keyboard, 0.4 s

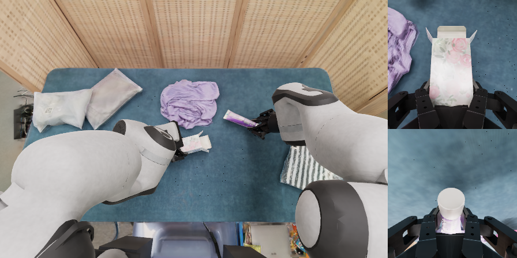R 247 816 329, -50 82 27, -47 0 -88, 28. L -44 815 235, 48 87 12, 26 -1 -97, 53. Camera 873, 0 93 36, 100 0 0

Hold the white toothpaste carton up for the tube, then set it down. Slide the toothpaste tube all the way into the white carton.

R> a12 r43 s5 k5 q5 l1 x28 L> a4 r24 s1 x40
